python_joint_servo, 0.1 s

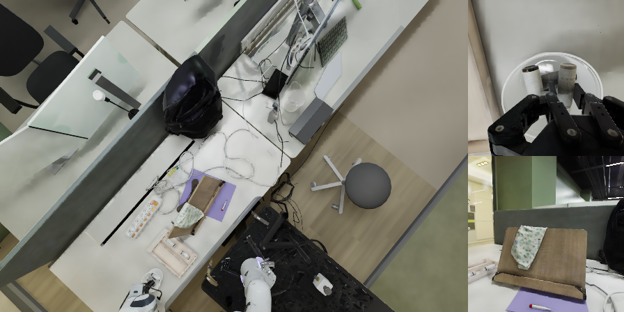R joints 37 41 10 -107 -10 150 59, 431 476 47, 1 4 -100, 10 99 4, 31. Camera 484 -412 1295, 4 -5 -100, -77 -64 0
arm.servo_j([0.654, 0.723, 0.180, -1.861, -0.179, 2.620, 1.030])
arm.gripper.move(0.031)

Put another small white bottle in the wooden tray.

arm.servo_j([0.657, 0.739, 0.179, -1.845, -0.178, 2.624, 1.034])
arm.gripper.move(0.032)
